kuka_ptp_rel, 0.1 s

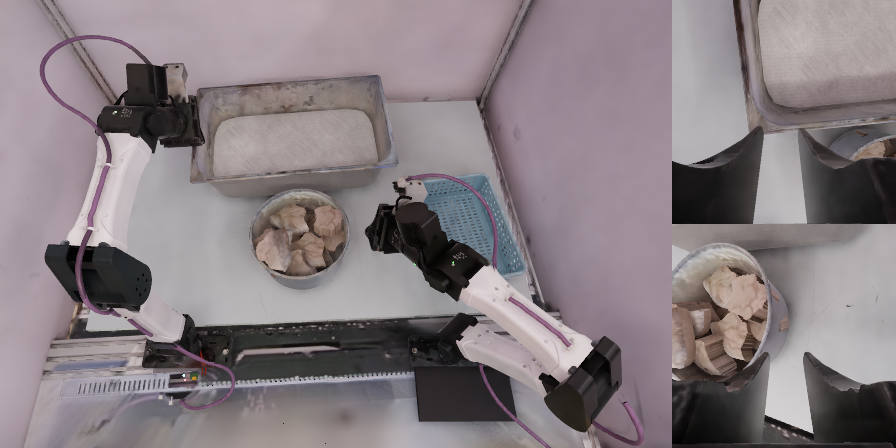R joints 41 51 40 -23 11 31, 232 -125 189, 75 39 -54, 23 -91 -33, 31. L joints -3 95 100 -53 0 -5, 418 281 277, 69 -4 -73, 1 -100 7, 31. Camera -158 -29 966, 46 -1 -89, -1 -100 1

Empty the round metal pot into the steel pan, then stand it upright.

R: PTP_REL {A1 1.34, A2 1.77, A3 0.47, A4 0.04, A5 1.77, A6 0.99}
R: GRIP(30.1)
L: PTP_REL {A1 -1.06, A2 0.64, A3 0.33, A4 -2.23, A5 0.72, A6 1.68}
L: GRIP(30.4)
